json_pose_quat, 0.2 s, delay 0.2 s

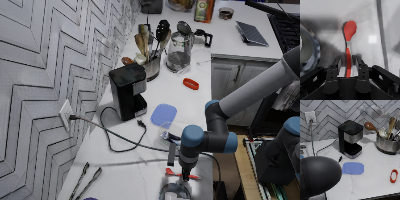R 441 178 22, 0 0 -100, 0 -100 0, 34. Camera 500 686 976, 12 -69 -71, -99 -17 -1
{"arm": {"position": [0.441, 0.178, 0.022], "rotation": [0.002, 1.000, 0.002, -0.001], "gripper": 0.034}}

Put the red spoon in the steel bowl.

{"arm": {"position": [0.441, 0.178, 0.021], "rotation": [0.002, 1.000, 0.000, -0.001], "gripper": 0.000}}
